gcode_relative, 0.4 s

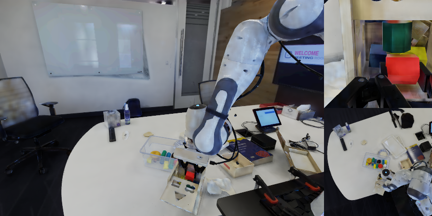R 375 300 114, 0 -1 -100, 66 75 -1, 42. Camera -152 611 664, 90 -28 -35, -29 -96 2

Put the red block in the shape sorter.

G91 G1 X0.0 Y-0.1 Z-0.8 A0.0 B0.0 C0.0 S2.3
